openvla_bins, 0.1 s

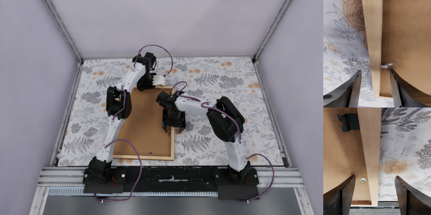R 61 118 1008, 2 50 87, 100 2 -3, 63. L -117 -127 1143, 4 37 93, -5 93 -37, 45. Camera 959, -2 -49 -87

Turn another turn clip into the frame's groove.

128 128 128 128 128 128 187 128 128 128 128 128 128 134
